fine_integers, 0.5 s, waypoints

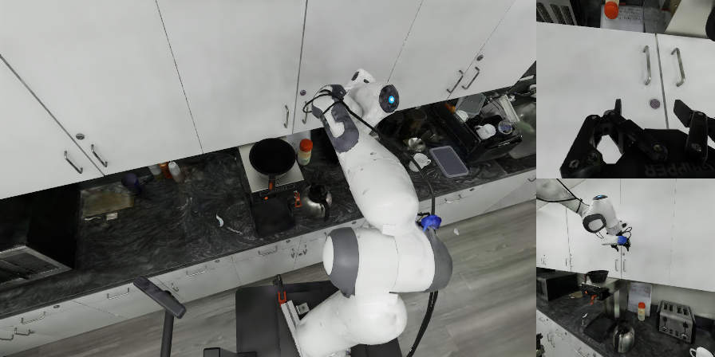R 689 -60 708, 72 24 -65, -32 95 0, 81. Camera -89 198 1412, 55 -4 -84, -7 -100 0
68887,-6044,70763,-3681,22515,1634,8055

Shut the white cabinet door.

done
